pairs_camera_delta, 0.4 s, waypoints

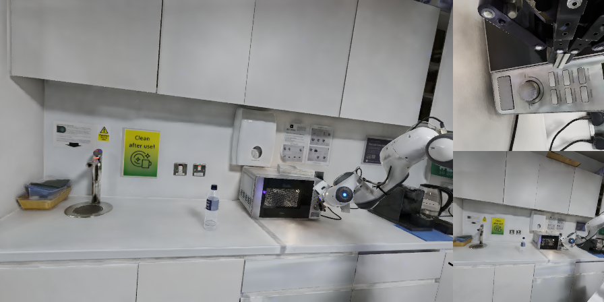R 525 284 1251, 8 29 95, 15 -95 28, 0. Camera 509, 11 -99 -11

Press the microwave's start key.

position x=+38 y=+19 z=+31 rotation rx=+0.1 ry=+0.0 rz=-0.1
